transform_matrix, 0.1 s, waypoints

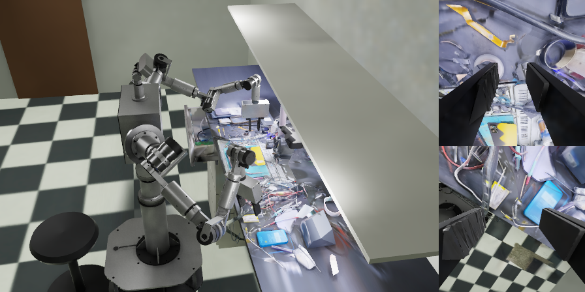R 349 -453 111, 24 3 -97, 58 -80 12, 72. L 516 242 37, 2 3 -100, 100 -7 2, 37. Camera 68 -1616 1218, 11 82 -56, 99 -14 0
right matrix: 0.775 0.583 0.243 0.349 0.594 -0.803 0.034 -0.453 0.215 0.119 -0.969 0.111; gripper: 0.072
left matrix: 0.069 0.997 0.019 0.516 0.997 -0.070 0.034 0.242 0.035 0.017 -0.999 0.037; gripper: 0.037

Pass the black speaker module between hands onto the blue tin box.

right matrix: 0.775 0.583 0.243 0.349 0.595 -0.803 0.032 -0.454 0.214 0.120 -0.969 0.111
left matrix: -0.231 0.973 0.002 0.533 0.973 0.231 0.006 0.243 0.005 0.004 -1.000 0.024; gripper: 0.036
